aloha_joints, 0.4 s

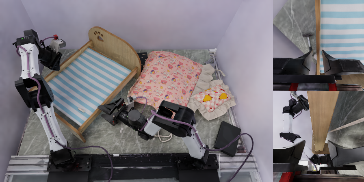R joints 62 122 43 76 8 90, 230 154 112, 59 81 -6, -3 -5 -100, 86. L joints 19 136 136 -74 24 53, 489 428 137, 38 -31 -87, -61 -79 1, 37. Camera -173 19 969, 52 -3 -86, -2 -100 3
[0.339, 2.374, 2.372, -1.283, 0.418, 0.919, 0.43, 1.085, 2.136, 0.753, 1.318, 0.133, 1.577, 1.00]

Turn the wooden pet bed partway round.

[0.310, 2.386, 2.285, -1.177, 0.401, 0.886, 0.35, 1.075, 2.201, 0.869, 1.232, 0.118, 1.579, 0.95]
